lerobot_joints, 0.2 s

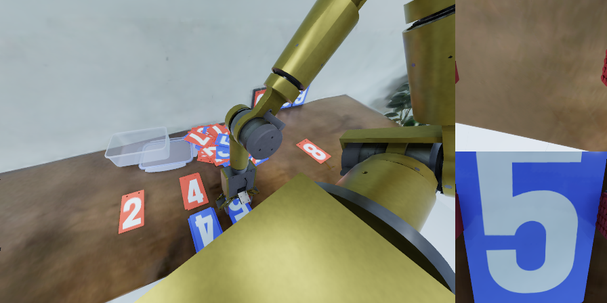R joints 51 97 -34 -119 -35 -39 92, 206 -187 17, -12 5 -99, 21 98 3, 77. L joints -143 -81 108 -106 -41 150 -42, 439 437 105, 0 0 -100, -1 -100 0, 83. Torso joints 322. Base. Head -35 48. Camera 51 -34 557, 54 -38 -75, -59 -81 0
{"right_j1.pos": 51.0, "right_j2.pos": 97.1, "right_j3.pos": -34.2, "right_j4.pos": -119.3, "right_j5.pos": -34.5, "right_j6.pos": -38.5, "right_j7.pos": 92.2, "right_grip.pos": 93, "left_j1.pos": -142.6, "left_j2.pos": -81.4, "left_j3.pos": 108.1, "left_j4.pos": -106.1, "left_j5.pos": -41.4, "left_j6.pos": 150.0, "left_j7.pos": -41.7, "left_grip.pos": 100, "t1.pos": 322.4, "forward.pos": 0.0, "left.pos": 0.0, "turn_left.pos": 0.0, "pan.pos": -35.0, "tilt.pos": 47.9}

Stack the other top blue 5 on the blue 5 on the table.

{"right_j1.pos": 50.9, "right_j2.pos": 97.4, "right_j3.pos": -34.4, "right_j4.pos": -119.3, "right_j5.pos": -34.7, "right_j6.pos": -38.2, "right_j7.pos": 92.3, "right_grip.pos": 100, "left_j1.pos": -142.6, "left_j2.pos": -81.4, "left_j3.pos": 108.1, "left_j4.pos": -106.1, "left_j5.pos": -41.4, "left_j6.pos": 150.0, "left_j7.pos": -41.7, "left_grip.pos": 100, "t1.pos": 322.4, "forward.pos": 0.0, "left.pos": 0.0, "turn_left.pos": 0.0, "pan.pos": -35.0, "tilt.pos": 47.8}
